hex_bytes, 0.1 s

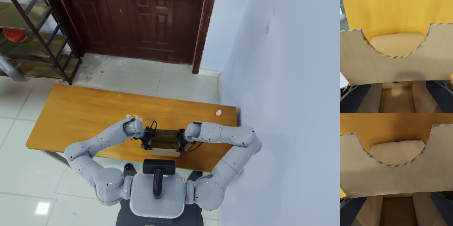R 66 1274 460, -41 91 2, -8 -1 -100, 89. L -85 1276 468, 41 91 -3, 4 1 100, 88. Camera 1406, 2 88 48, 100 -2 0

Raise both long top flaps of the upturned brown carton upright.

8467F674180874680F22D8437FE73B80973E7D822C
